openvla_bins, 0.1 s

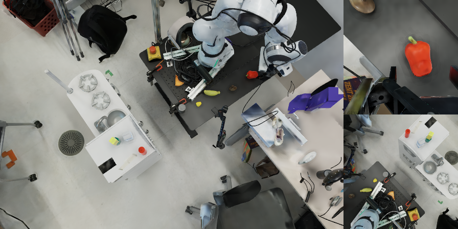R 516 -255 1499, -29 17 94, 16 -96 22, 77. Camera 2027, -1 -21 -98

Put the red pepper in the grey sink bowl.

127 128 131 128 128 128 225
